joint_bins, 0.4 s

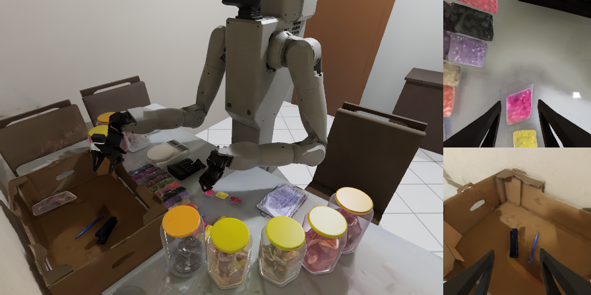R joints -23 -6 2 86 15 -43 42, 766 -152 238, 73 47 -50, 54 -84 0, 58. L joints 3 23 -29 -107 -49 43 83, 424 55 40, 3 -34 -94, -99 -17 2, 50. Camera 1000 658 828, -62 -55 -57, -67 75 0

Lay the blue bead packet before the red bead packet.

128 128 128 128 128 128 128 168 152 126 144 161 144 101 132 159
